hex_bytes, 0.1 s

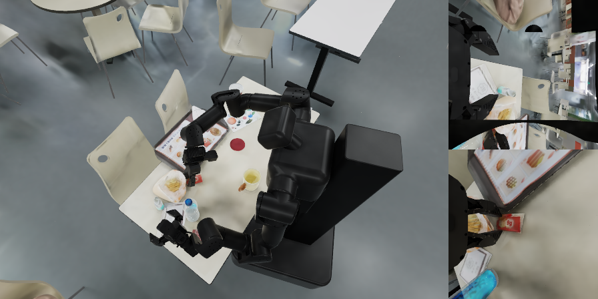R -188 1294 604, -24 97 -10, 37 0 -93, 42. L -298 1198 352, -67 59 45, 54 -2 84, 108. Camera 1312, 0 85 53, 100 0 0

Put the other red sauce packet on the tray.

7EF7FB7CD800800800B03800800800800800800000
